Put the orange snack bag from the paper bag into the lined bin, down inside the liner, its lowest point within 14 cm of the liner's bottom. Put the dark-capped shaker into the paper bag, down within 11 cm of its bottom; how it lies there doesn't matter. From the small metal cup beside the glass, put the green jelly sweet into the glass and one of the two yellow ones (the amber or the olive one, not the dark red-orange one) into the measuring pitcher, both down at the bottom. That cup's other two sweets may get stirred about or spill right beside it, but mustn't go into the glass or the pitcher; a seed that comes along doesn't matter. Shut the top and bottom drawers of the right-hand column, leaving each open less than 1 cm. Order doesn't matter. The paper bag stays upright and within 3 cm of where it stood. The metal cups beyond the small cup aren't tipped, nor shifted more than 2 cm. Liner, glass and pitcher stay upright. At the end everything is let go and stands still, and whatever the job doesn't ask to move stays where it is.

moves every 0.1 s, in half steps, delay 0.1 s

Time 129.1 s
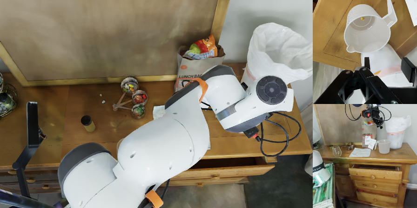C563 R582709358522590539439482577052e473621266

R386408611528514486500e392508499
R332392632537516485500e350522495
R308406620541518485500e334542489
R316434593541520487500e342558486
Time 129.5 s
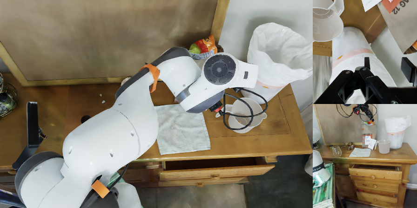C563 R556690382534577554444470578052e453625266

R337462562536520489500e360568481
R378484534529516491500e393564484
R436494514519508494500e438542489
R482500502507502498500e482514498
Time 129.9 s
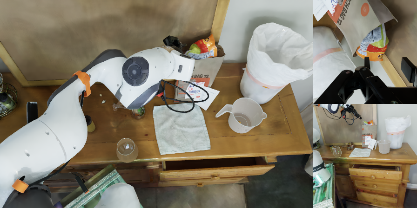C563 R524682394547560565451456575052e426637262

R504498499
R506496500
R499496502
hold
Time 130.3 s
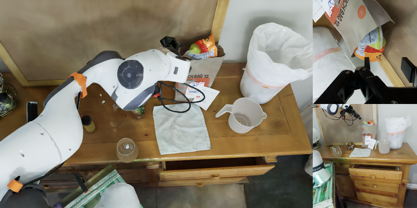C563 R524682394547558566451455575052e425638263

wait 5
R507516515
R515534531502502501500
R525540543
R525534538
R512518525
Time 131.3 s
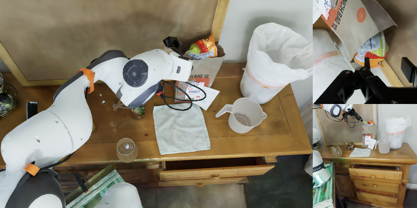C563 R527689400547558566452455575052e430635268

R510516520
R511516518
R514516520e515498529
R511508512e506502519
